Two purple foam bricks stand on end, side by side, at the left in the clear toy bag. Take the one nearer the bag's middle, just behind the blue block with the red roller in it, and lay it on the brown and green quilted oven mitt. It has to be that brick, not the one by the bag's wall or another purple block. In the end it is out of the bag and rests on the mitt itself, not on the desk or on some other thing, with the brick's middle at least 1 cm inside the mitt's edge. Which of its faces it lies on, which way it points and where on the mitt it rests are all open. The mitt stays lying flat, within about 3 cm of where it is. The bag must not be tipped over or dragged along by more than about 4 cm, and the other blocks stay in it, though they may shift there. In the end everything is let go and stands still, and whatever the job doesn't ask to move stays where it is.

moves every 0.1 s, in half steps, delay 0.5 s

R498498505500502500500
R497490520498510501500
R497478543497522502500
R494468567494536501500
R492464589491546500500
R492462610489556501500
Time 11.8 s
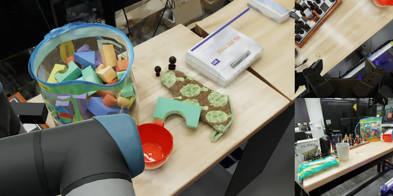C550 R445643319500600504600500497085

R496464628489562501500
R501470641488568502500
R504480651487572501500
R510490657486576499500
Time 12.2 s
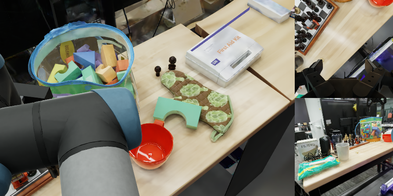C550 R444639328500600502598500481085

R513502660485576497500
R520514656485574497500
R526526650485570497500
R529534639486566496500
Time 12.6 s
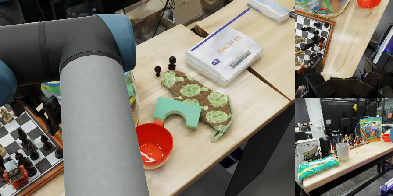C550 R443632351499600496583499445085

R531538625486560496500
R529540605488554495500
R527538586488544495500
R521532562491534496500
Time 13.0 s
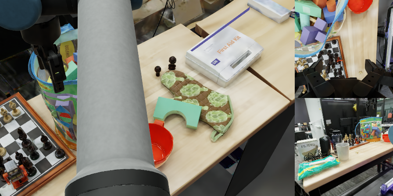C550 R446632384496599488544491411085

R514522538495520498500
R507512517497510499500
R503506505
R502504499
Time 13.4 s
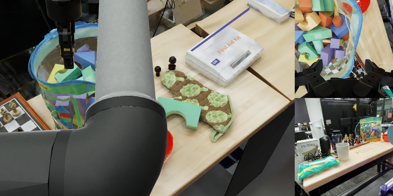C550 R450638403493598483514484402085

R502504499
R502504499
hold
hold
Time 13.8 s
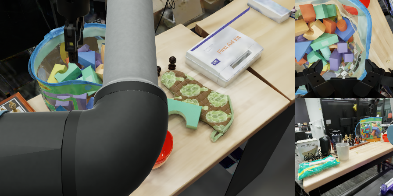C550 R452641409493598481502481402085

hold
R495556503493498504500
R486658503482492508500
R483696498478492510500
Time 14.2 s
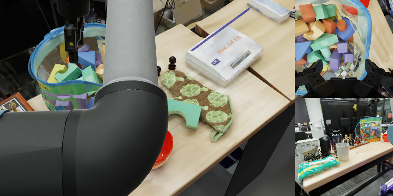C550 R452641409493598481501481402085

R490628494485494506500
R495538496
hold
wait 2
R497510495500500500470
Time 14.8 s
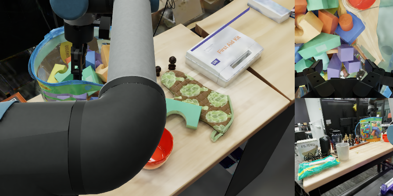C550 R451665409489595471506472404085

R496518489500500500470
R496526484500498500472
R494522485502498499487
R494522485
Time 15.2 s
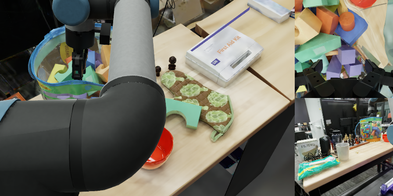C550 R450667409489595470506471405085

R494520485
R494520485
R493518488
R494516490
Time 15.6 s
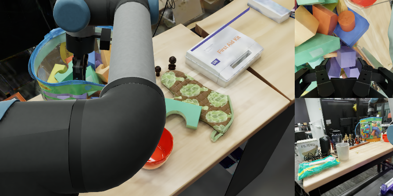C550 R450671407489595470506470405055

R494512490
R495508491
R494504494
R495498496500498500460
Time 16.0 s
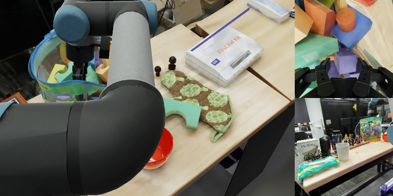C550 R450676405490595470507470405055

R496494497500498500460
R496494497500500500460
R497496499502500499462
R497496499502500499468
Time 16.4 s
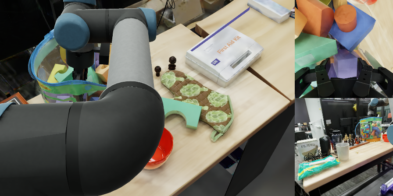C550 R449680404490595470507470405055

R497494499500500500469
R499488503500500500469
R500480504
R503474510
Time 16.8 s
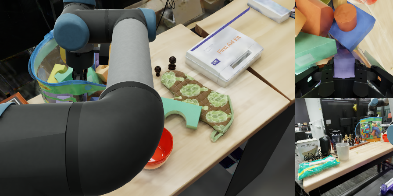C550 R449680404490595470507470405032

R503470510
R504466511
R506468510
R507468512
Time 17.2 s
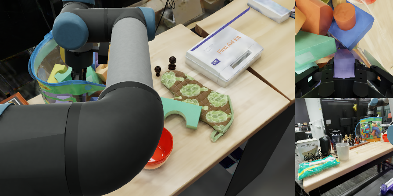C550 R449679404490595470507470405031

R507470512
R507470512
R507472512
R510472513
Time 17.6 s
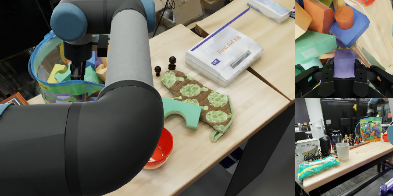C550 R449673405490595470507470405031

R510474513
R510474513
R506482510
R506494506
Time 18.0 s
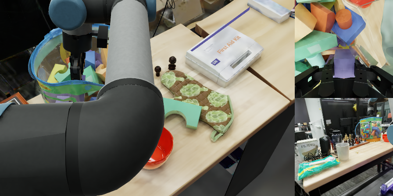C550 R449667407490595470507471405031

R505502504
R505504504
R505504504
R505506502
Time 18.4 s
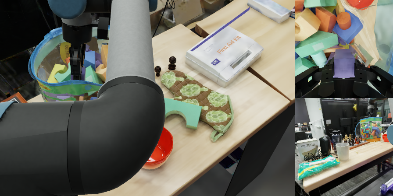C550 R450662408490595470507471405031

R505504502
R503504501
hold
hold
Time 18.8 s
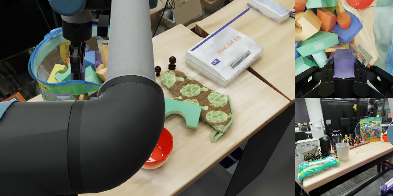C550 R450661409490595470507471405031

hold
hold
R551450509505508497490
R658336513518526488490
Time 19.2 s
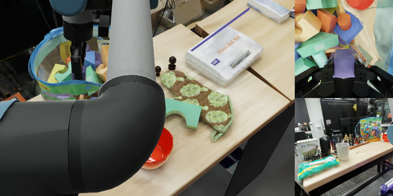C550 R451661409490595470507471405031

R646346511518524488490
R684298485523530483490
R648330470519526485490
R621358471516522487490
R532456487506506494490
R498492497
R499492498
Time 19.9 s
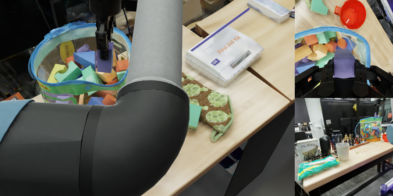C550 R472640411493598479494478403031

R496492497
R496492497
R496494497
R499496498
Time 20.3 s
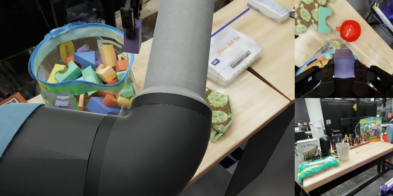C550 R489621407498599486483486403031

hold
hold
hold
R513516511
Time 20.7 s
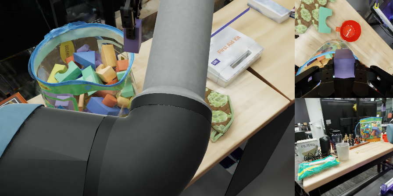C550 R489621407498599487483487402031

R549558543500502500490
R606622583502504499490
R660684608503506498490
R698730605503506498490
R635660562
R642670545502504499490
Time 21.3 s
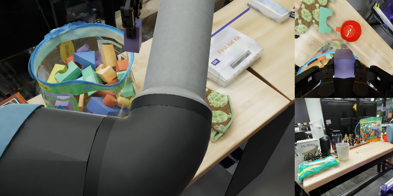C550 R491622408498599487483487402031

R657688532503506496490
R636664523
R615644505
R601630496500504500490
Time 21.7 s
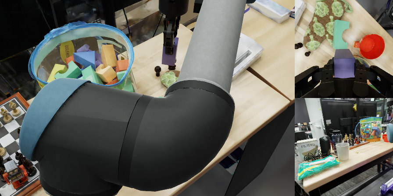C550 R518652426499600490479490403031

R602630494
R546562493
R513524495
R503514496
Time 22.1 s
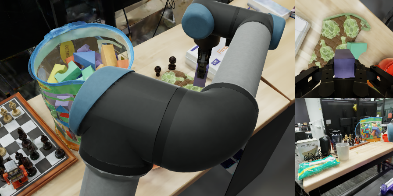C550 R541680431500600492477493403031

R503512496
R503508496
R502504499
R502504499
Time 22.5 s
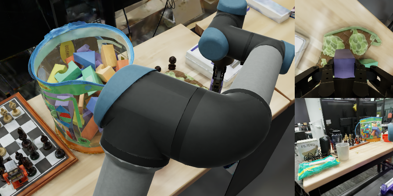C550 R555696431501600493475493403031

hold
hold
hold
hold
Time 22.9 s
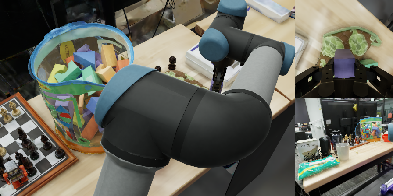C550 R555697431500600492475493403031

R500512500
R500524500
R500532500
R500532500
R500528500
R499522498
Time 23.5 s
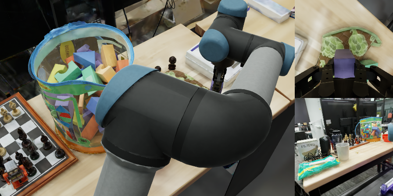C550 R555698431500600492475493404031

R499516498
R499512498
R500508500499500498540
R500504500499500498540
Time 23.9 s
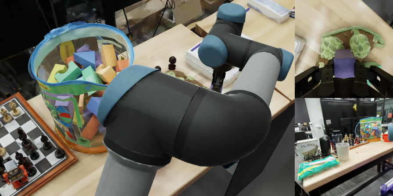C550 R555702431500600492475493403031

R499502498499500498540
R497500499500500500540
R498492501500500500533
R498480501500500500522
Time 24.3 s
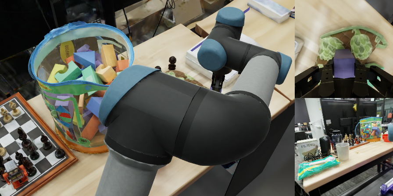C550 R555705431500600492475493403032

R498470501500500500510
R498462501
R499458503
R499456503
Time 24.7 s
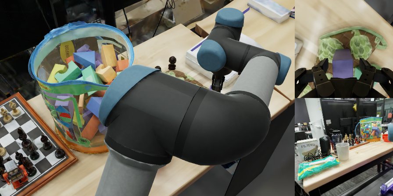C550 R555705430501600492475492404069

R500462504
R500462504
R500458504
R499452503
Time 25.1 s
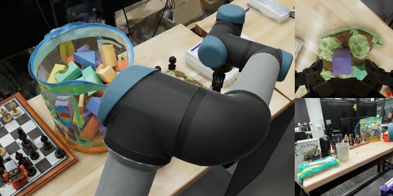C550 R555701430500600491475491404085

R499452503
R499454503
R499454503
R499456503
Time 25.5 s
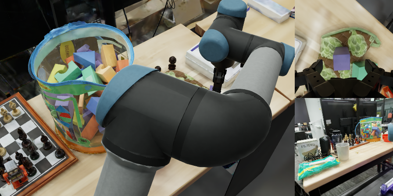C550 R555697430500600491475491404085

R499468503
R499480503
R499486503
R499486503
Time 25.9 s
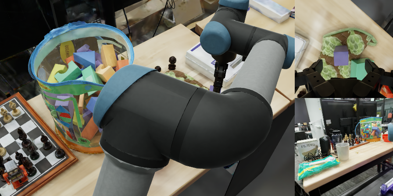C550 R555691430500600491475491404085

R499486503
R499486503
R498490501
R498494501
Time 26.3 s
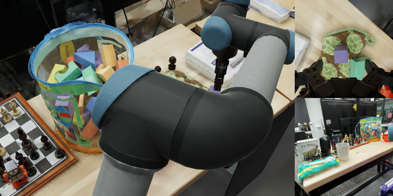C550 R555688430500600491475491404085

hold
hold
hold
hold
hold
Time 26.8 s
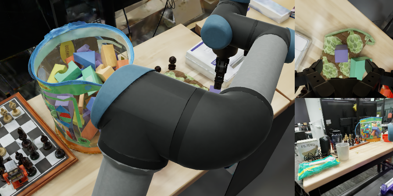C550 R555687430501600492475492404085

hold
hold
hold
hold
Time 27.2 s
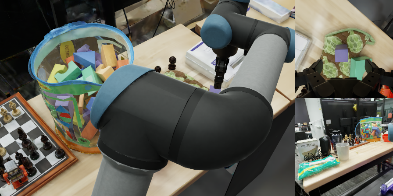C550 R555687431501600492475492404085

hold
hold
hold
hold
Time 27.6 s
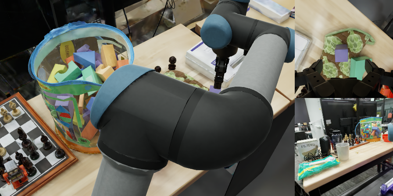C550 R555687431501600492475492404085

hold
hold
hold
hold
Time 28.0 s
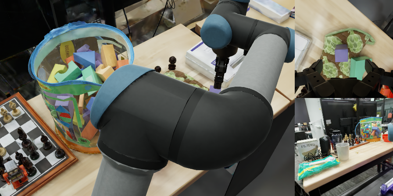C550 R555687431501600492475492404085

done
